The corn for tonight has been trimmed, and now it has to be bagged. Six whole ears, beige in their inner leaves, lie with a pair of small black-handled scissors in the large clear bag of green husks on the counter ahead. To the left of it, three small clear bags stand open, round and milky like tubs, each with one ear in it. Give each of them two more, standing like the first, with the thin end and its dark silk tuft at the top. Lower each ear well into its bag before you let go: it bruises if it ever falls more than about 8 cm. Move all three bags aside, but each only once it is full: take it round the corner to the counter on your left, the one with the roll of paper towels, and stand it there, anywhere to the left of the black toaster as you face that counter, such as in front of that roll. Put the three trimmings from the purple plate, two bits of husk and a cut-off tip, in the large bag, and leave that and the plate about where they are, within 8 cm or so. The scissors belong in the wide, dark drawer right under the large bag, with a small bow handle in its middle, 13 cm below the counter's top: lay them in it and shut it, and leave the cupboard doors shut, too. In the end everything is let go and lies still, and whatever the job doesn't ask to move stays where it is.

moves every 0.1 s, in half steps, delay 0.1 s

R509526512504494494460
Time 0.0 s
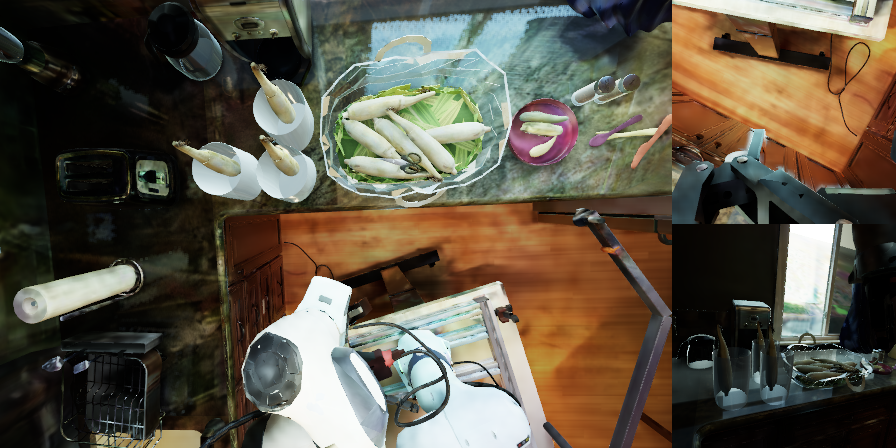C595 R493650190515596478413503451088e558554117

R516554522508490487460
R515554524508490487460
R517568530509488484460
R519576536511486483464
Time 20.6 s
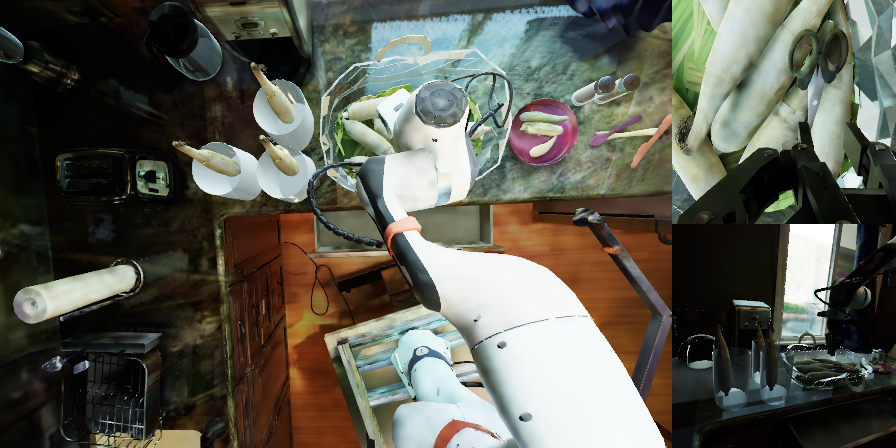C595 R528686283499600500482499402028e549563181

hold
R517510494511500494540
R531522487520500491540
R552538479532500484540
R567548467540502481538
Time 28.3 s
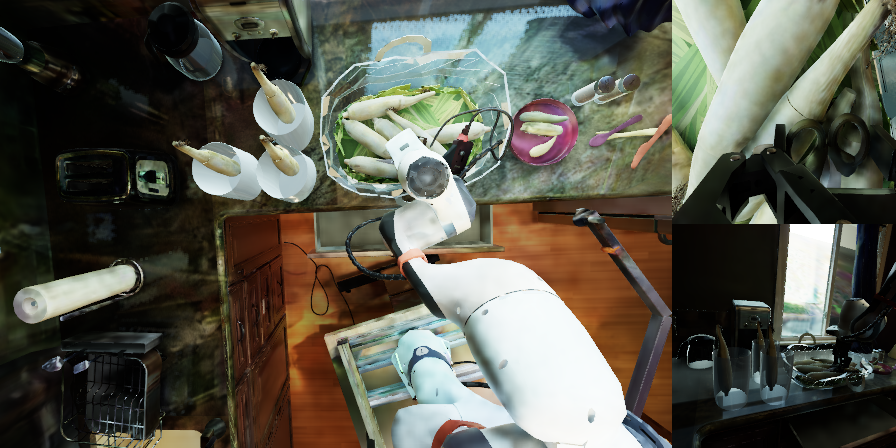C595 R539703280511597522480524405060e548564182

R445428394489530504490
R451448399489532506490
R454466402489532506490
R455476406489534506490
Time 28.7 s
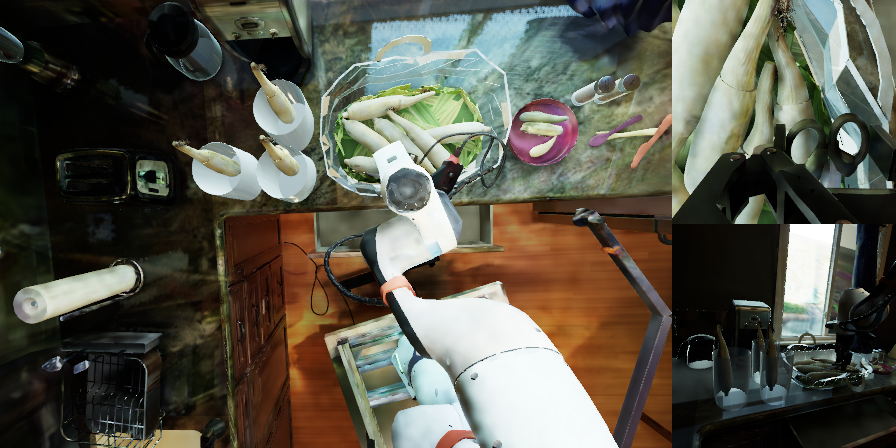C595 R531696266512598513466517407060e546558171

R455478412489532506490
R454482413489534506490
R452486413489534506490
R454488419489532506490
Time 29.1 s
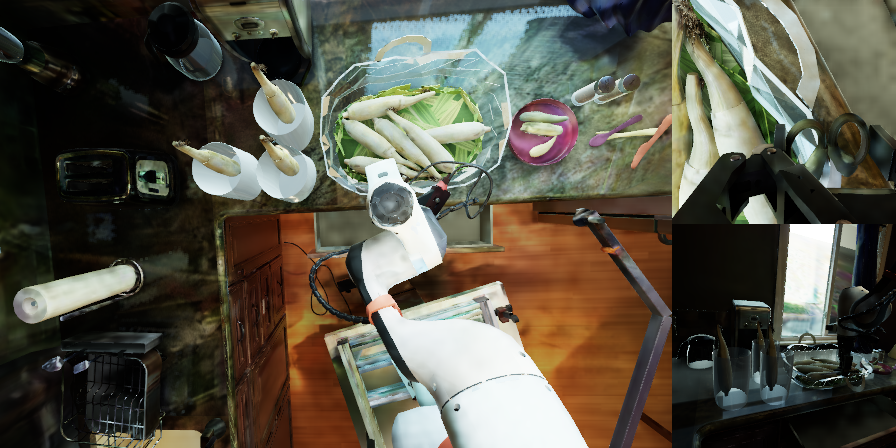C595 R525697255512599505453510413060e545556167

R454494419489532506490
R454500419489534506490
R456502425489532506490
R456508426489532506490
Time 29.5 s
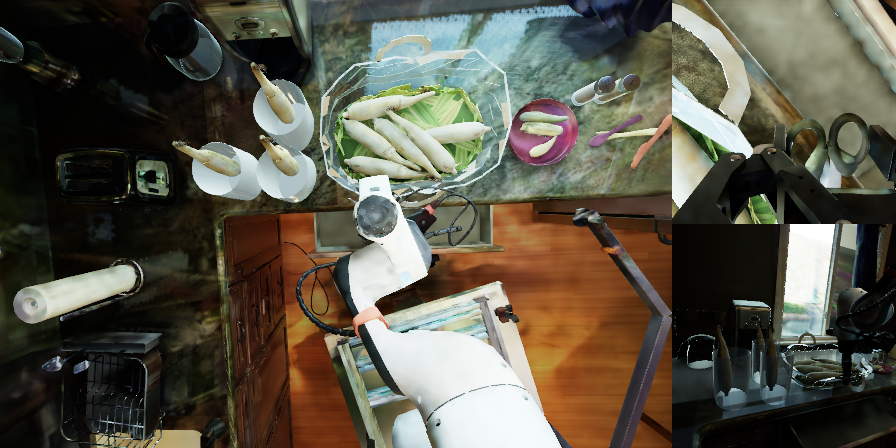C595 R518700243510599497439504421060e543556164

R457514428489532506490
R459516434491530505490
R468510452494522506490
R470510464496520506490
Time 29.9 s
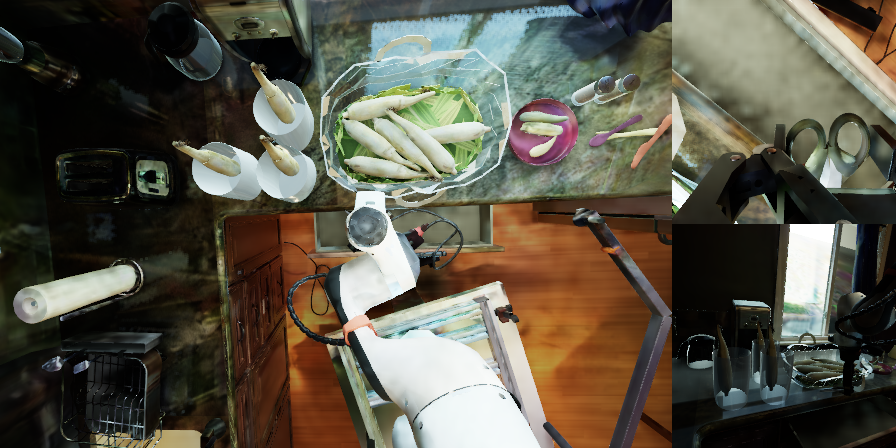C595 R511705230507599488426498433060e542556164

R471510472498518505490
R470510477498516507490
R470510481500514506490
R472508487500512506490
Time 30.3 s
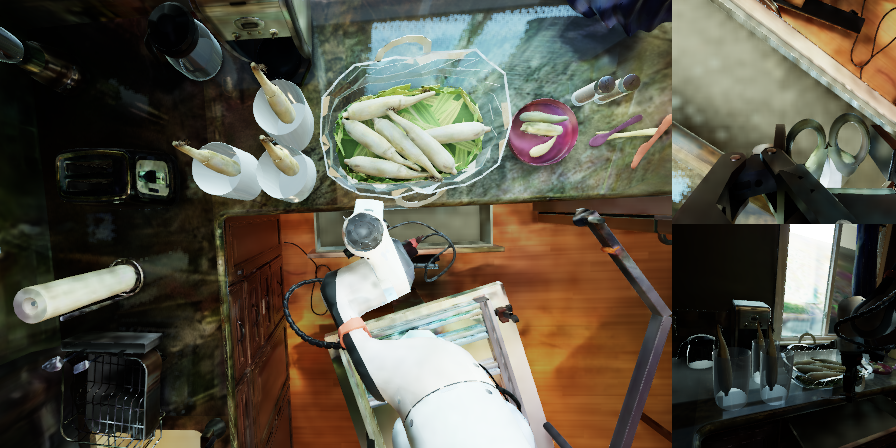C595 R509707225506599484421495439060e541556164

R476506492502512506490
R476504494503510508490
R477502496503510508490
R477502496502508506490
